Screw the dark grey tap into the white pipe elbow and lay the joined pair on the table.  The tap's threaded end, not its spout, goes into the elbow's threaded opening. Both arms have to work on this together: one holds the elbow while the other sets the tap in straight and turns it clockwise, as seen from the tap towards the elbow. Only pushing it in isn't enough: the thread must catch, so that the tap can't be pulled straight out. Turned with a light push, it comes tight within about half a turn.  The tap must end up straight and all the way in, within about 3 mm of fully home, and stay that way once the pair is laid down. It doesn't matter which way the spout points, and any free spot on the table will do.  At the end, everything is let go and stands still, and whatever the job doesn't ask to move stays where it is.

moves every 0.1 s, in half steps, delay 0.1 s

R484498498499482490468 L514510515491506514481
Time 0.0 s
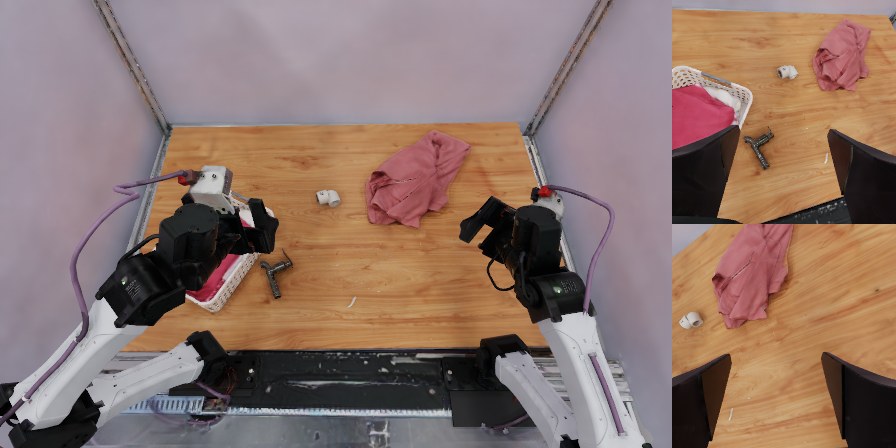C559 R570691353500550586590537478089 L457662350528535590595478479088

R469498496496466481468 L526518528482510525482
R452496493497446470477 L544528547472518540487
R441492490497432465500 L551526560469522546500
R438482487503424462500 L550526565470528547500
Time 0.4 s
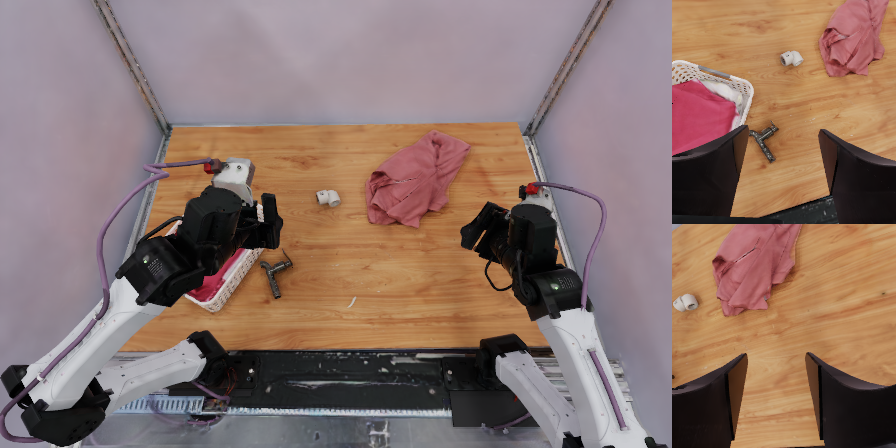C559 R567693352492554584595529491057 L462668355526548584596488477070

R440472485505422462500 L548528565470532547500
R441472484510418461500 L547532571470536544500
R443476483510418461500 L549532578472538543500
R444480481513416461500 L548546589470542542500
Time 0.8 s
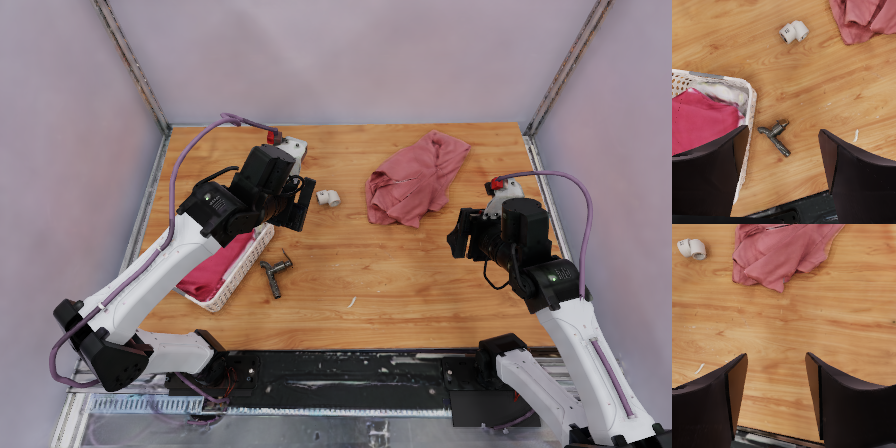C559 R560692350470558576595510530057 L473678368521572566592508462070

R445480480514416462500 L547558596470546542500
R448480480515416467500 L544572602472550537500
R450480481517418468500 L542578603475552535500
R451482480516418471500 L538586602478554529500
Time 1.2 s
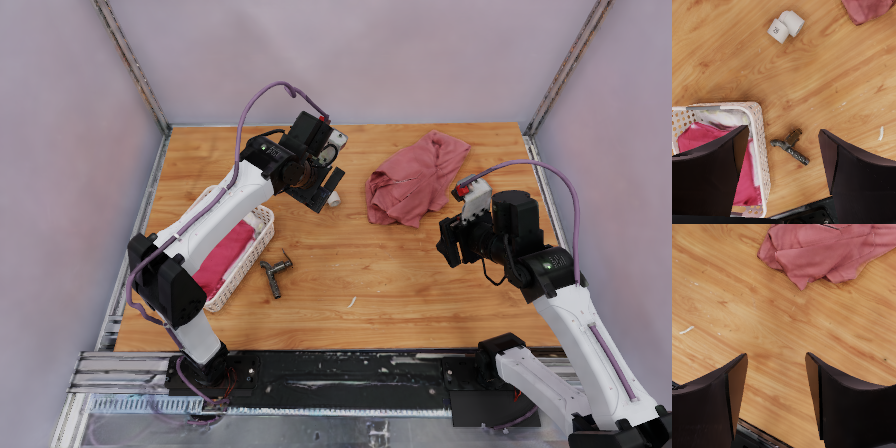C559 R556693349456563565581495559057 L481690382517585550582516444070

R451482480519418474500 L535588602481556526500
R454482480519418477500 L529596599484556524500
R457484480519420479500 L527600596487556521500
R460484480517424484500 L520592583490552515500
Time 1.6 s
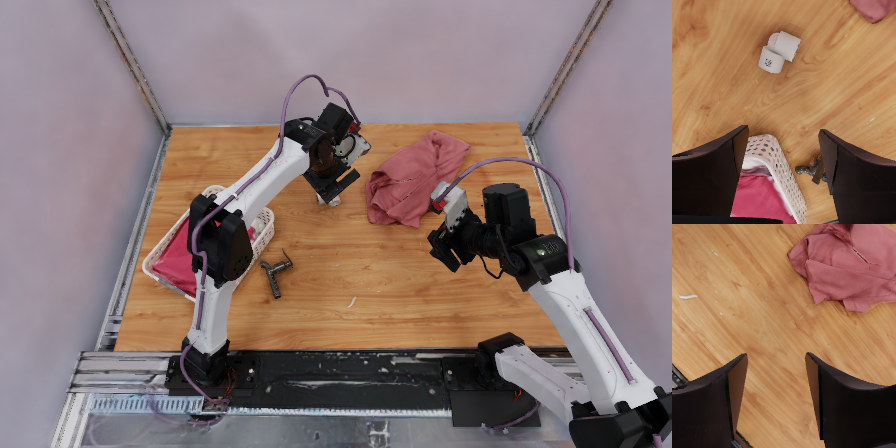C559 R551693349444567550553482583057 L487709398515592535563518425070

R462486480517430486500 L515582571493548513500
R468486481514442492500 L508558555494540508500
R472484482513452496500 L506536544498532504500
R478482485510466499500 L502510528501522501500
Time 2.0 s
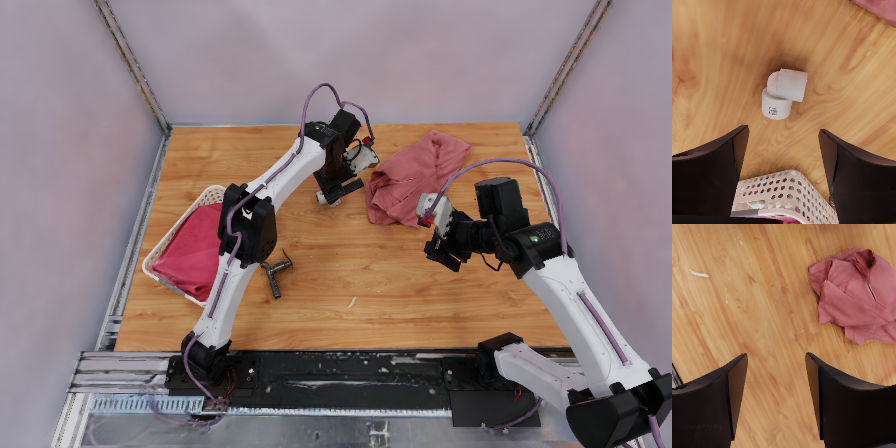C559 R548693350437569536526475593057 L490726408514596526545517412070

R482480487507478502500 L500494514500514500500
R486478488506486503500 L498484510501508499500
R488478490503488503500 L498482510
R489478491501490504500 L496488504
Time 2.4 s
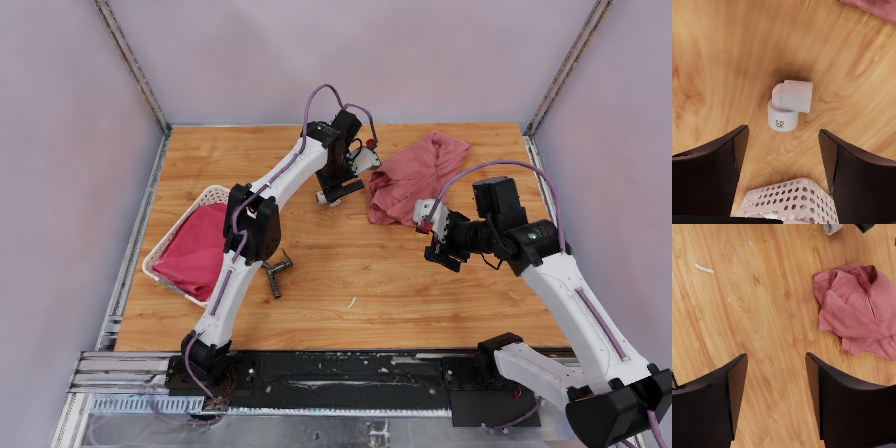C559 R547694349436569533517472594057 L491727410515596525538518409070

R489480491501492504500 L496490504
R490484493501494504500 L496490504
R493492493 L496494504
R497496494
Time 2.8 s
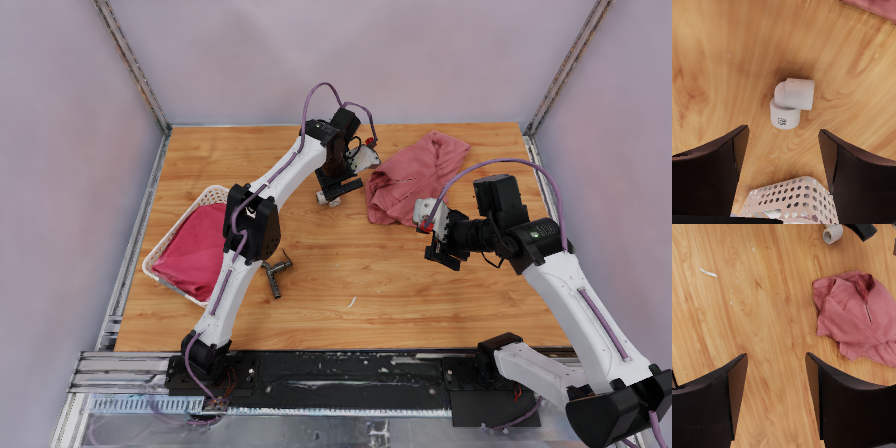C559 R546691349434568531514471595057 L491726410516595525537517409070

R500496497
hold
hold
hold
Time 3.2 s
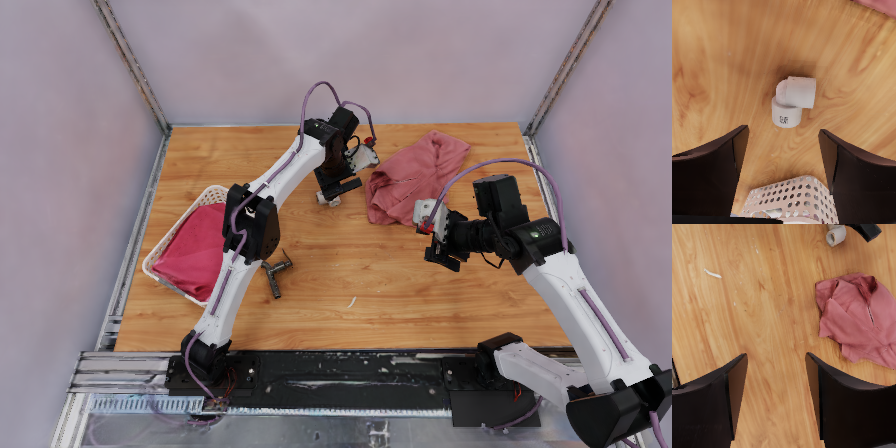C559 R545691348433568530514472595057 L490726411516596524537517409070

hold
hold
hold
hold
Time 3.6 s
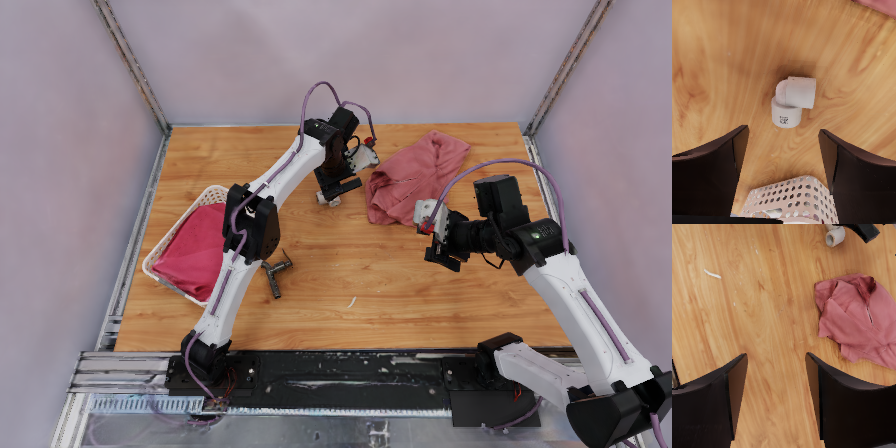C559 R545691348433568530514471595057 L490726411516596524537517409070

hold
L504520502501502499500
L506538503501504499500
L506544503
L506546503
L508534509504504499500
L508532509504504499500
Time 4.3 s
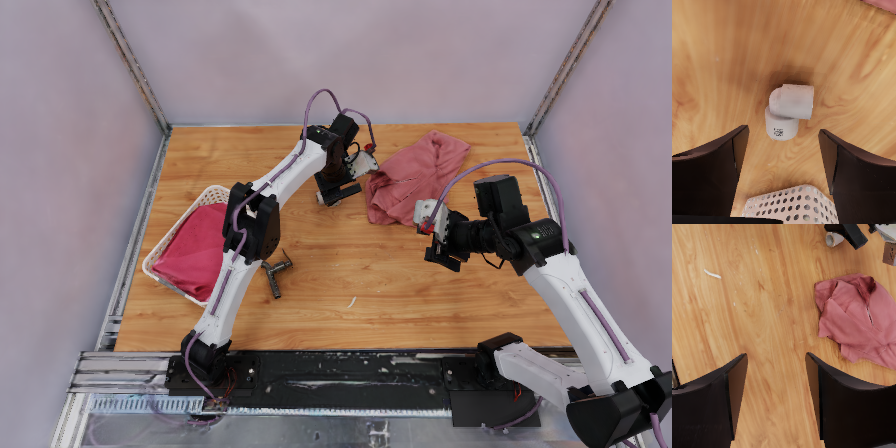C559 R545691348433568530514471595057 L490732410516596523537516408070

L505534506
L504536502
L503538500
L501534499
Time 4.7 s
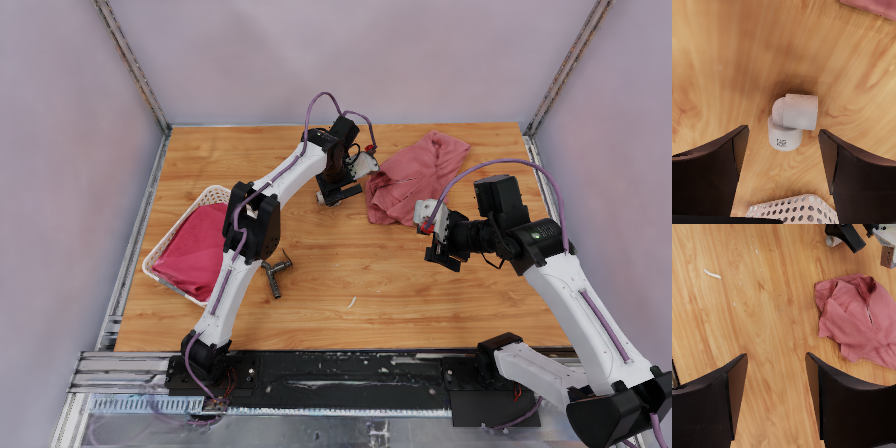C559 R545691348433568530514471595057 L491734412517595525536518408070

L501536499
L502536496
L502534496
L500530494
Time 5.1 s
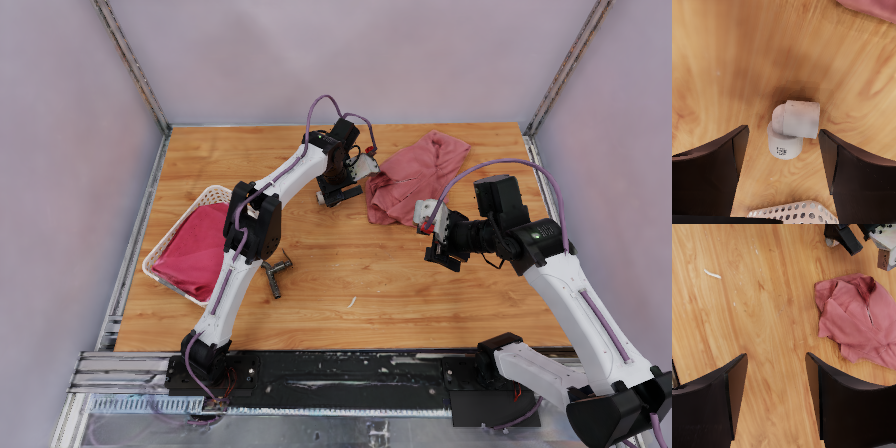C559 R545691348433568530514471595057 L491736412517595526536518408070

L500524494
L500522494
L499522493
L499518493
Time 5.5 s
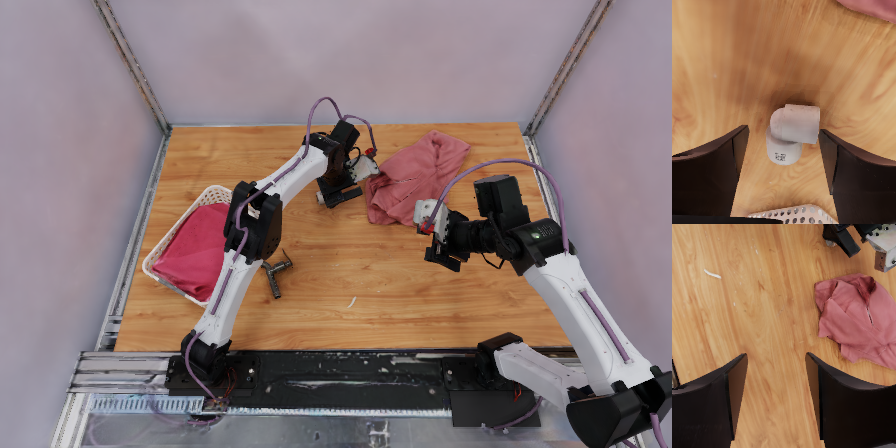C559 R545691348433568530514471595057 L491739412517595525536518408070

L502510496500500500488
L503500500501500499488
L503498500501500499491
L501494501
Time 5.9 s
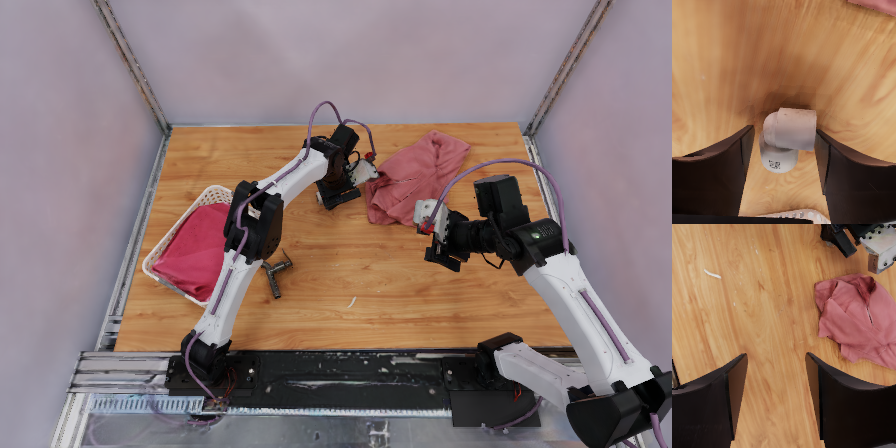C559 R545691348433568530514471595057 L491741412517596524535517408058

L500494500
L500494500
L500494500500500500460
L500494500500500500460
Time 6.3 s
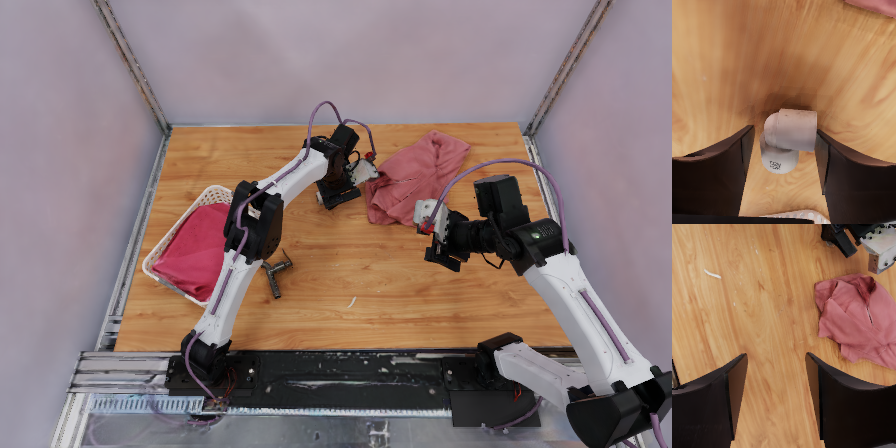C559 R545691348433568530514471595057 L491741412517595525535518408054

L500494500500500500460
L500494500500500500460
L500496500500500500460
L500494500
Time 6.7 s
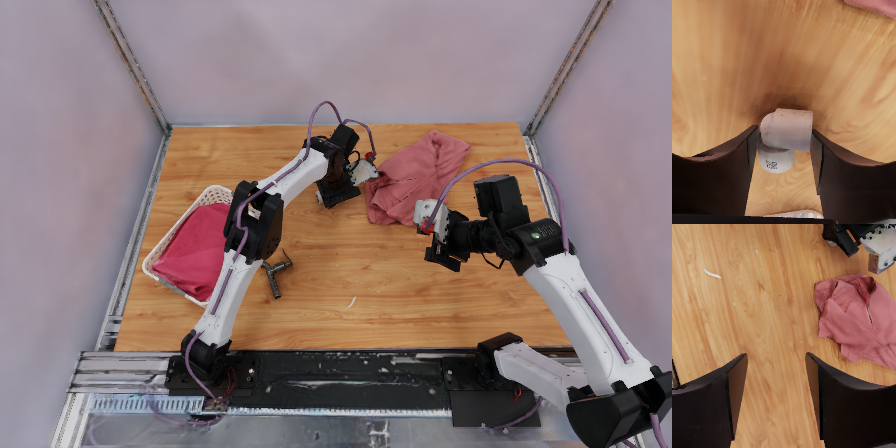C559 R545691348433568530514471595057 L491741412517595525535517408050

L500494500
L500496500
L500496500
L500496500
L500496500
L500496500
L500496500
L500496500
L500496500
L500496500
L500496500
L501496501
L500496503
L500496503
L501496504
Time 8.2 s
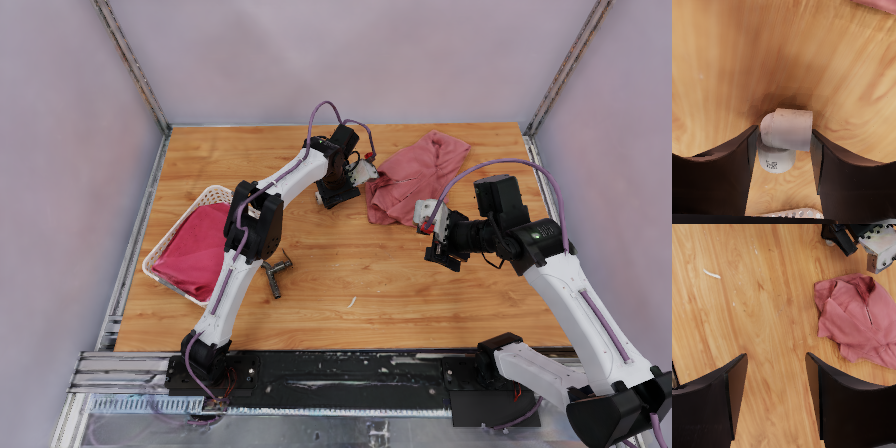C559 R546691348433568531514471595057 L491741411516596524535517408050

L503496506
L504496504
L503496506
L503498503
hold
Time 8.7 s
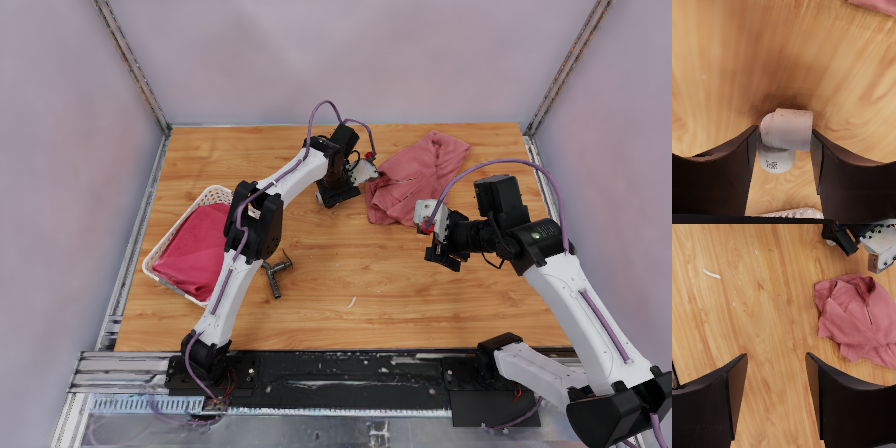C559 R546691348433568531514471595057 L491740411517596524535517408050

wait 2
L502466496501502499490
L503432489503506497490
L509404469507516496490
L516382452513524493490
L525390430516536491490
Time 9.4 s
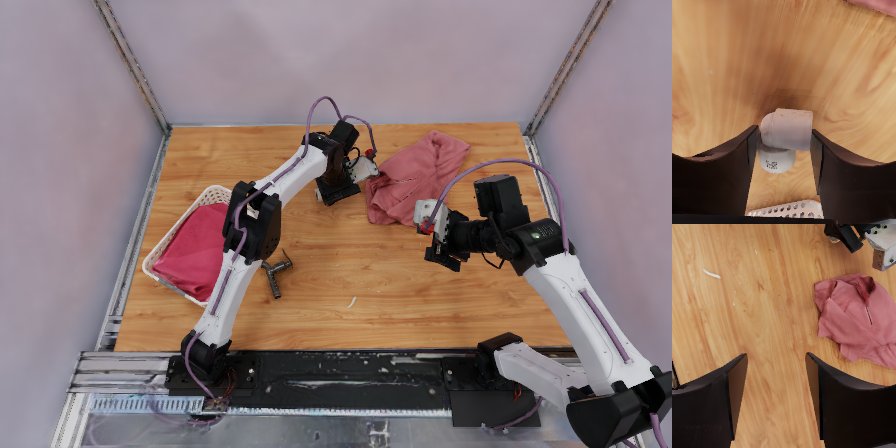C559 R546691348433568531514471595057 L491734411518595525533518408050

L532418415519544491490
L541466409520550489490
L547502412526552489490
L562518411533556488490
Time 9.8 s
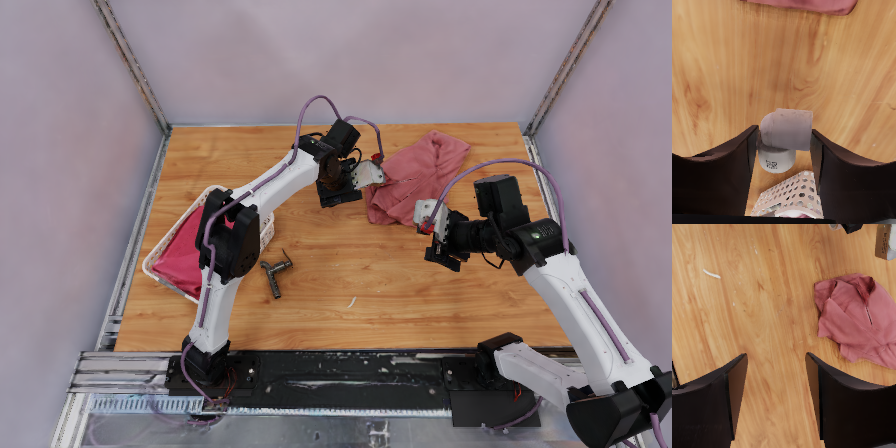C559 R546691348433568531514471595057 L495720397527592529516525404050

L576512412542560483490
L592494414550562478490
L597482417555562473490
L591474425556556472490
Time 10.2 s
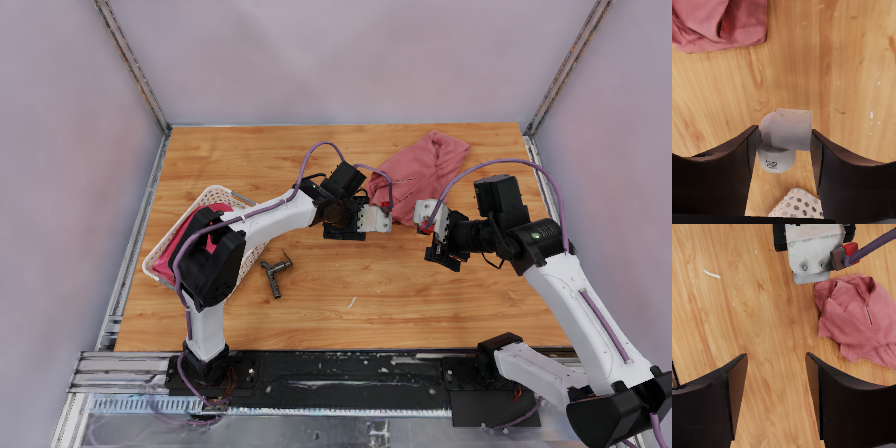C559 R546691348433568531514471595057 L505724376542585531486540409050

L583474428553552472490
L570474429550546472490
L562472426549542473490
R469500510496488498500 L555468421548540472490
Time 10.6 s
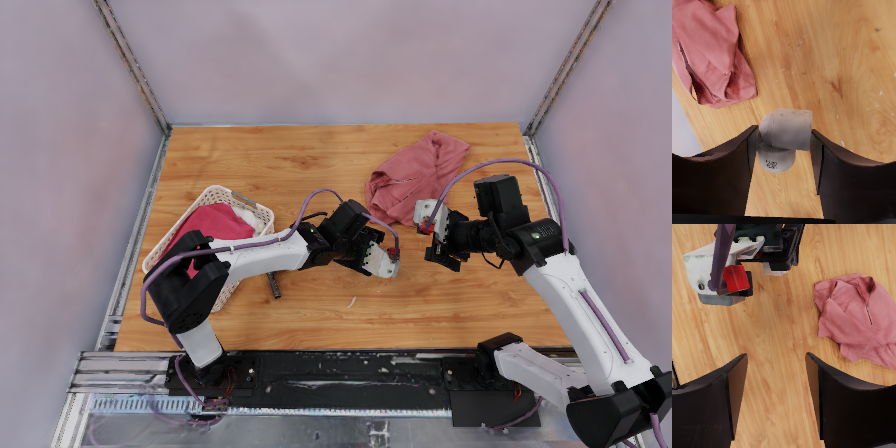C559 R546691348433568531514471595057 L514723363557575534470557423050

R437500521490474495500 L549462418548538472490
R391504533485458495500 L540458411549538468490
R362512540482450495500 L531454402551538466490
R348528531480448497500 L520450396549538462490
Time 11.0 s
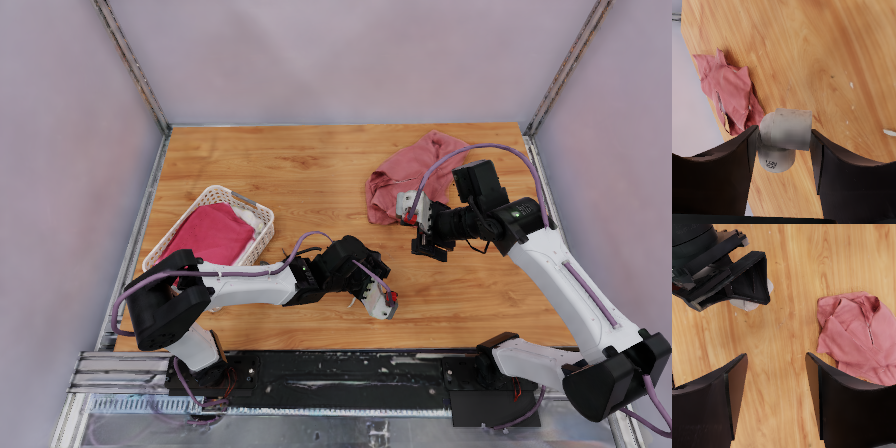C559 R536692353432571518501476597057 L520720347572562531462573443050

R342526522484450501500 L513444391549538459490
R341530515487456507500 L501438392548536455490
R340540511487460507500 L491434391548534452490
R344552504486464508500 L487438416538524456490
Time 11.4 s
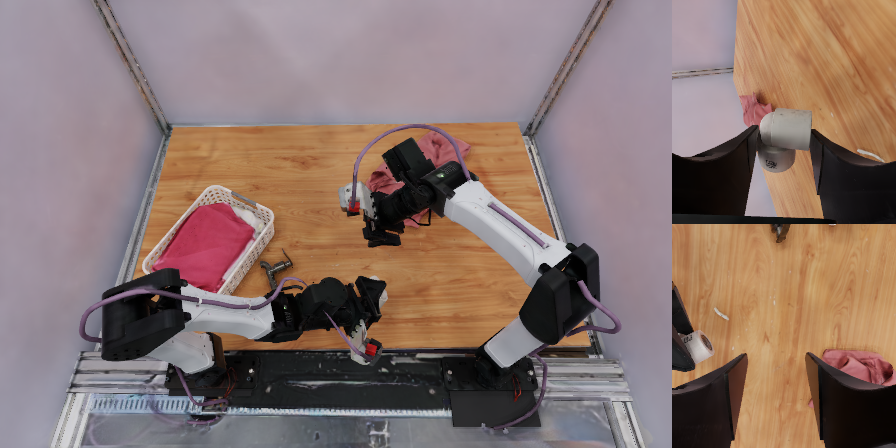C559 R512699360434575496478486596057 L521716327587544523464588468050

R343560499484468509500 L488444443531516463490
R349566494486472511500 L492454480519504471490
R352570491484476512500 L492468500513498479490
R373560488485482514500 L491482505507496487490
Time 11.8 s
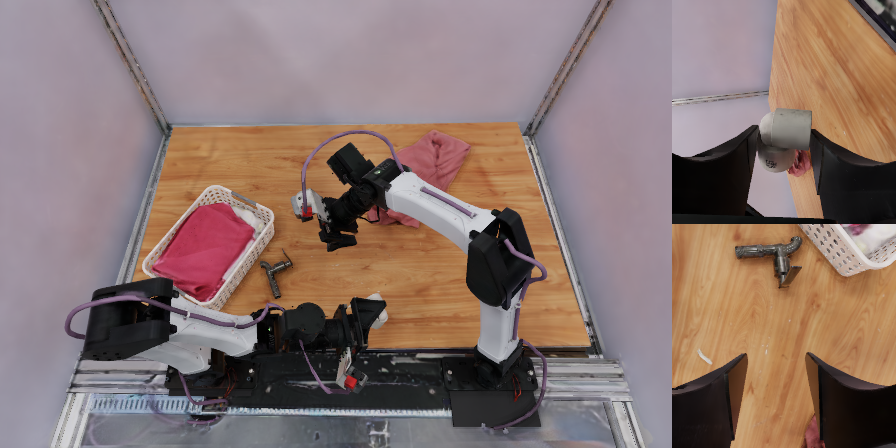C559 R488712363435574481463492593057 L521710317594529517474595483050

R393550485487488512500 L490492504506496492490
R424530484488494511500 L489500502503496494490
R437514485488496511500 L489500502503496494490
R457500486490496510500 L490500501
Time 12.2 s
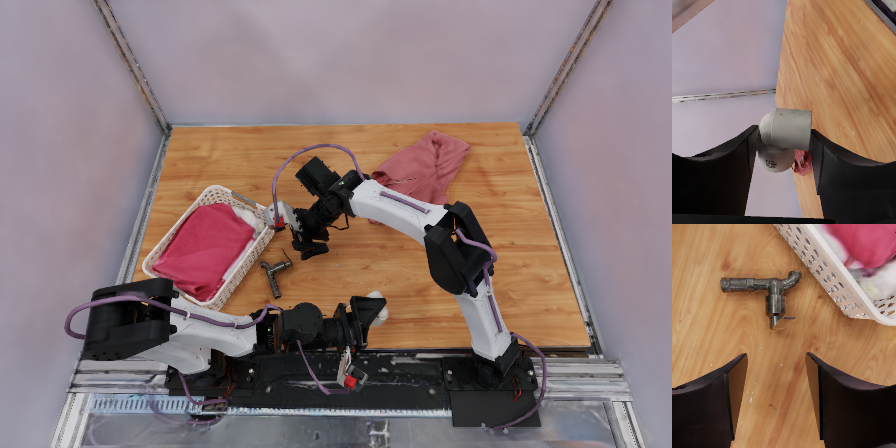C559 R473722363435572475458494590057 L521708317595526518477596485050

R472494485490496507500 L496496501
R486494483491498505500 L499494501
R491494481490498504500
R492494480490498504500
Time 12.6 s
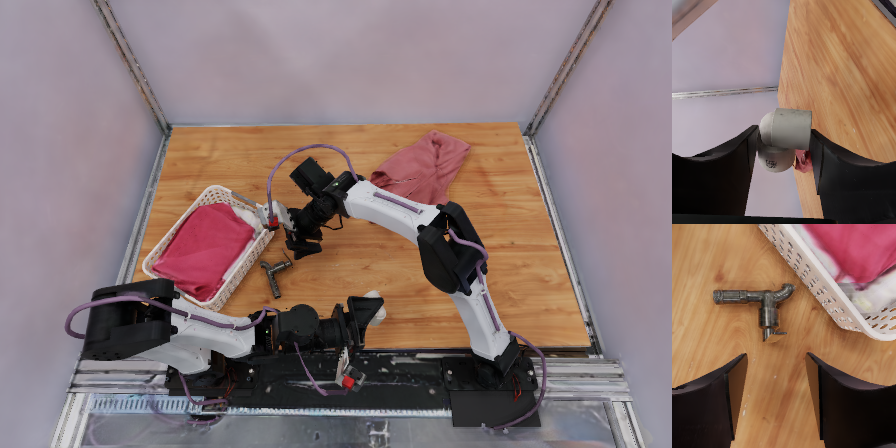C559 R470723364433570475458493590057 L520708317595524519479597486050

R494496479491496503500 L499504499
R495496480491496503500 L499504499
R496498484493498501500 L499504499
R499500490 L500504500
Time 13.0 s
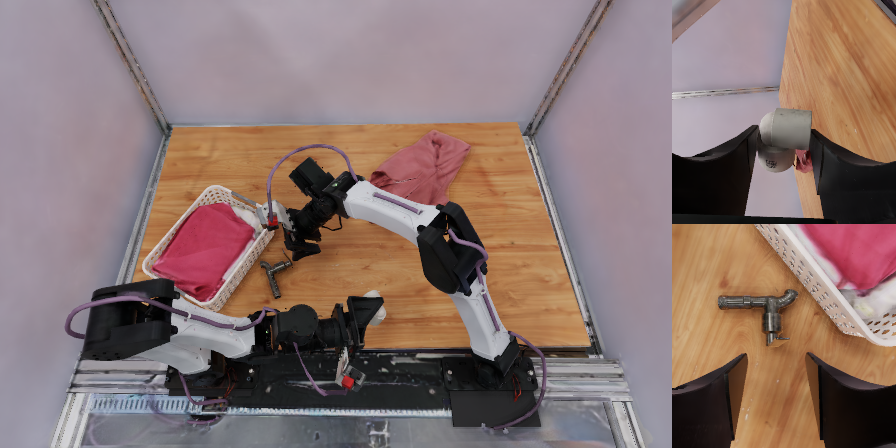C559 R469722362433568472457495590057 L520707317595523519479597486050

R502500496 L500504500
hold
hold
hold
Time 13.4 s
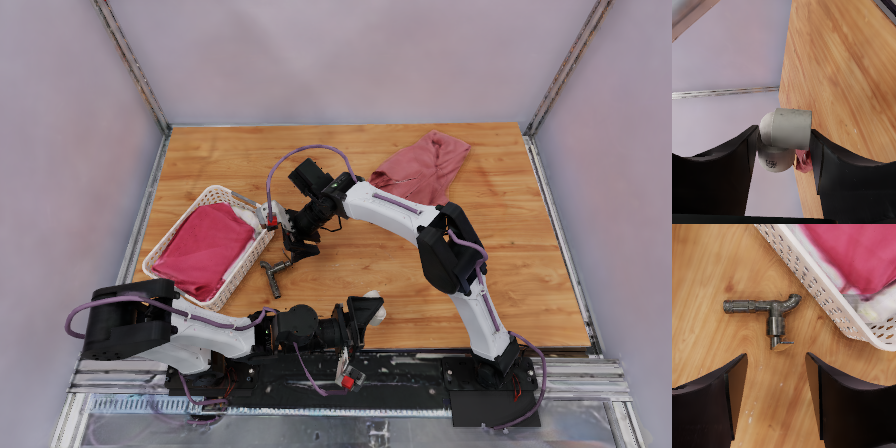C559 R468722361432568471457496590057 L520708317595523519479597486050

hold
hold
hold
hold
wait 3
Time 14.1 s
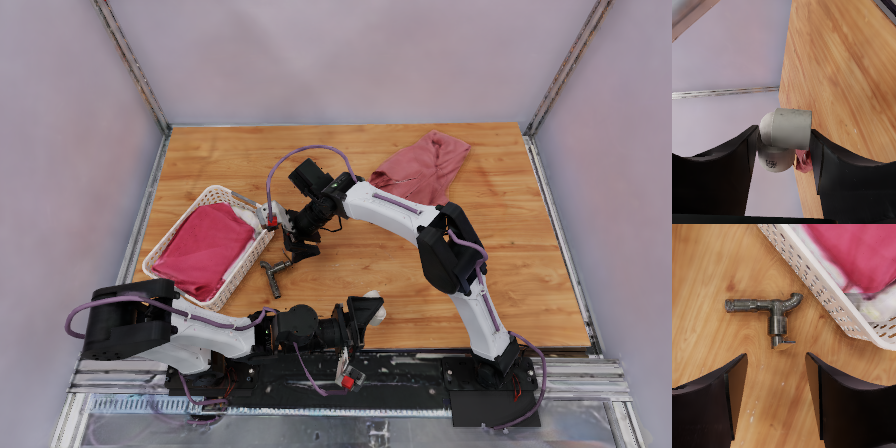C559 R469722361433568470457497590057 L520708317595523519479597486050

R486526497503498500500
R473552489
R462574486503496500500
R464576485
R472574488
R482564495
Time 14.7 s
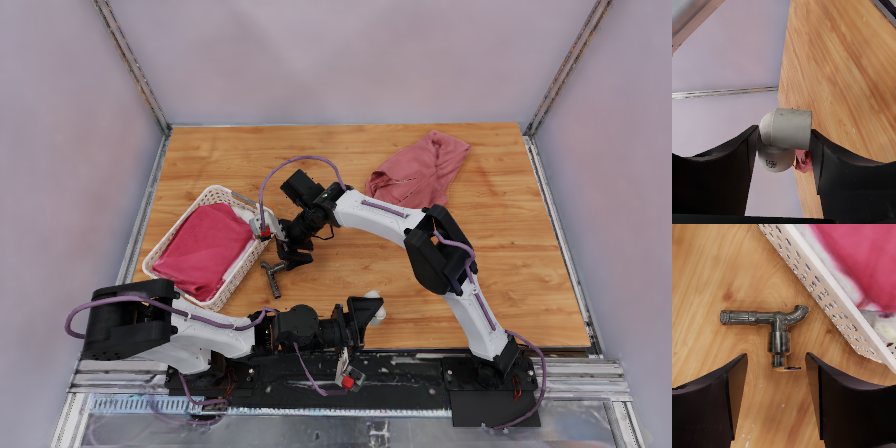C559 R464730358434568468454497589057 L520708317595524519479597486050

R484554501
R486550502
R490546501
R492544500
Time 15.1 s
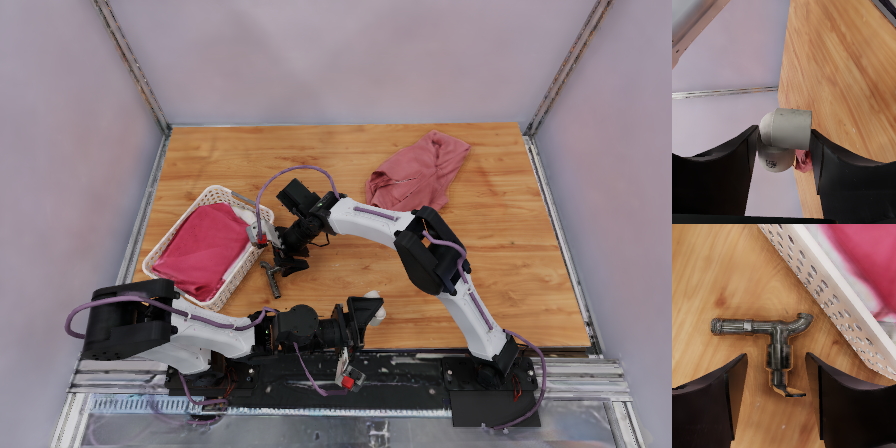C559 R461735358433567468454497589057 L520708317595524519479597486050

R497540500
R499540499
R501540499
R501542499
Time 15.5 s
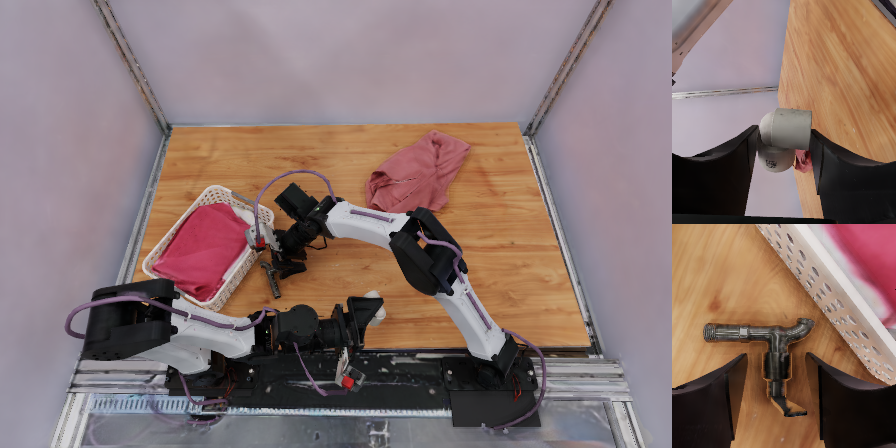C559 R459738357433567468454496589057 L520708317595524519479597486050

R503538500503502497490
R504532502502502496490
R506526500502502496492
R506522500
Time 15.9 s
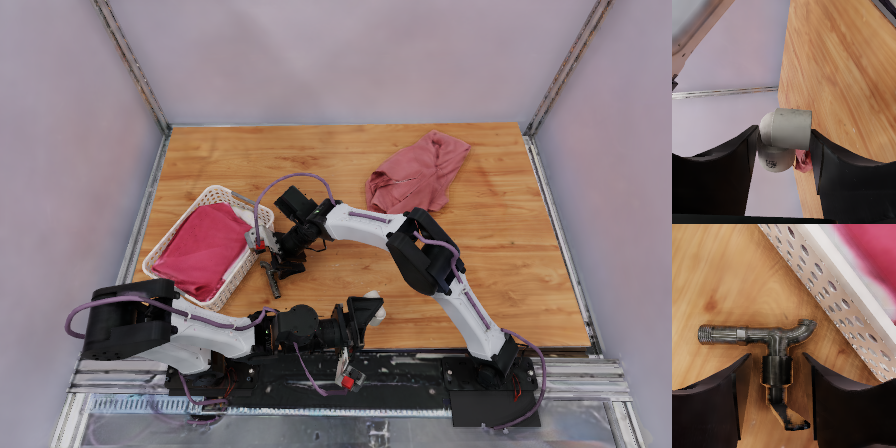C559 R459741357433567468454496589048 L520708317595524519479597486050

R504518502
R504518502
R504518502503502497492
R504516499501502499492
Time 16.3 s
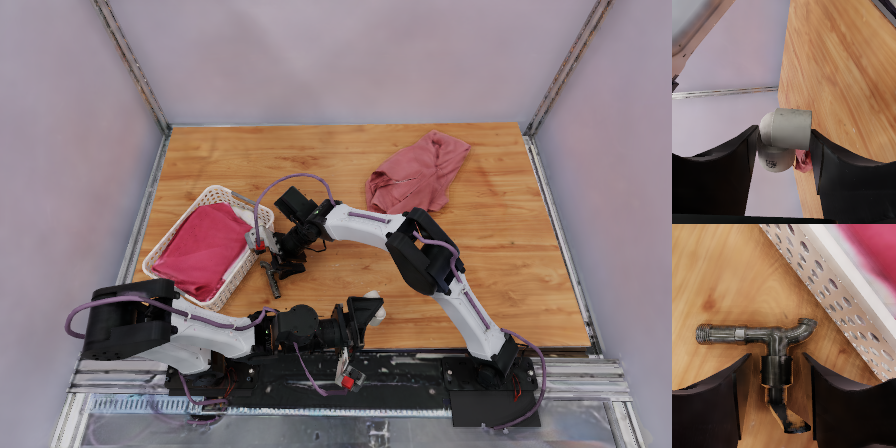C559 R459741357433567469455496589046 L520708317595524519479597486050

R504512499501502499494
R506512500
R508514500
R510514499502500493500
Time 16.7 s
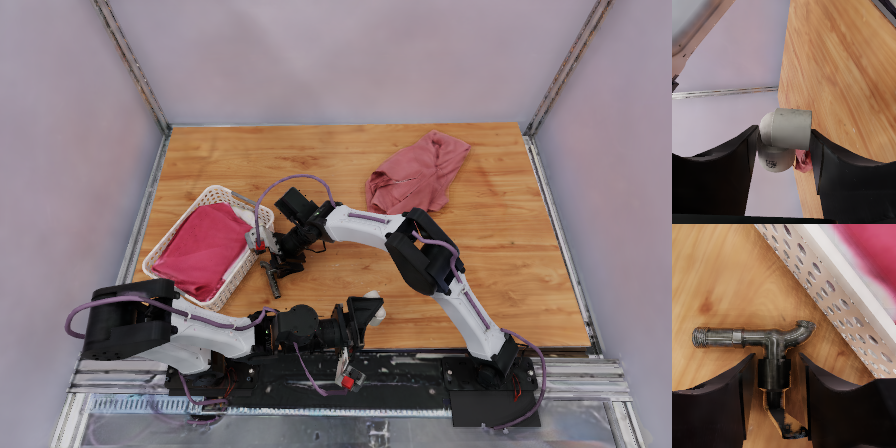C559 R458741357431566469455495589040 L520708317595524519479597486050

R510514499502500493460
R510514499502500493460
R510512499502500496473
R510512499502500496472
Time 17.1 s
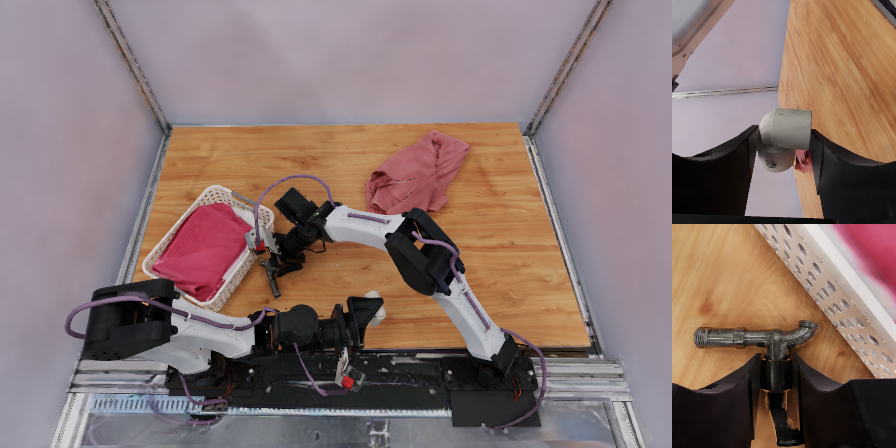C559 R458741357432566469455496589029 L520708317595524519479597486050

R510512499500500494472
R510512499
R509512497
R510512496
R509512497
R510512499
R510512499
R509512497
R509512497
R527488502
R545464507499496496490
R572440509496494498490
R593416511494492500490
R613396512490492507490
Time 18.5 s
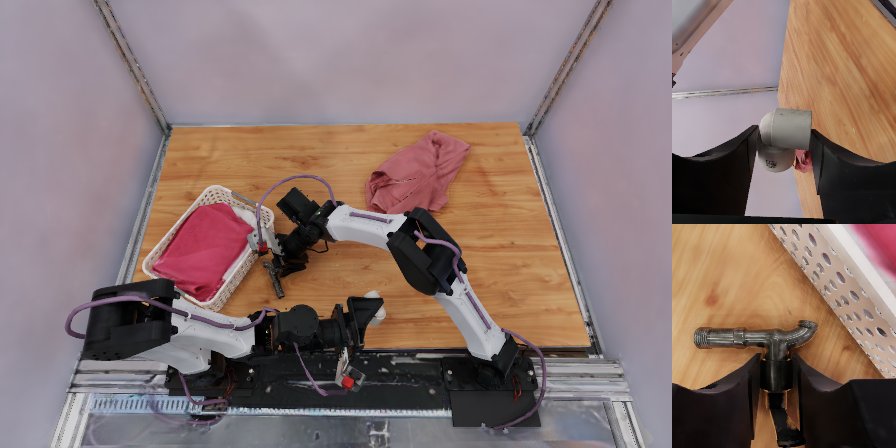C559 R463741357434568468454497589029 L520708317595524519479597486050

R613376509490490515490
R611358492486486529490
R610348477483482538490
R616348457480484549490
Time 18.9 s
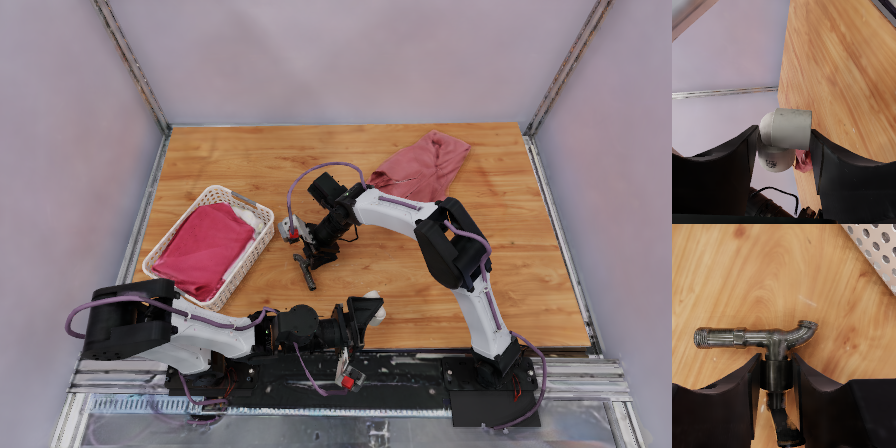C559 R485733359436568463453504588029 L520708317595524519479597486050

R622352449477486554490
R605368442478490556490
R578376446483492555490
R545392452487494551490
